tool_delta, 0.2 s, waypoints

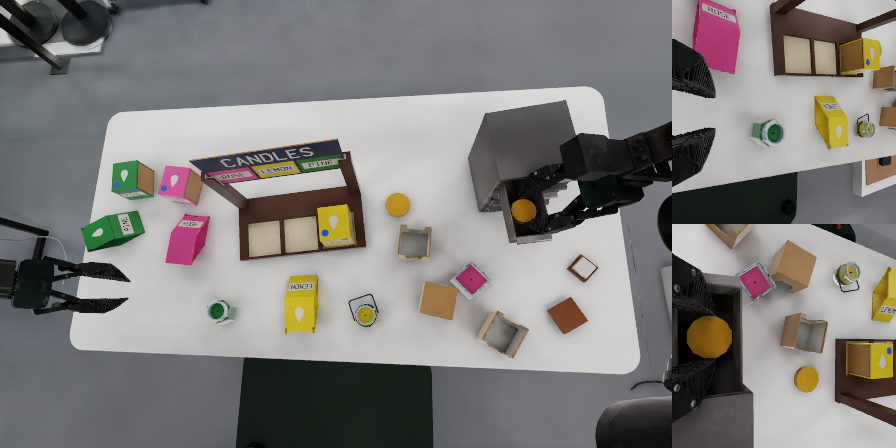R 219 690 188, -50 86 -5, -10 1 100, 40. L -516 704 65, 64 77 0, 0 0 -100, 30. Camera 861, -15 96 24, 99 15 0

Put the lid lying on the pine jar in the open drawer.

R499500499500500500512 L500500500500500500501
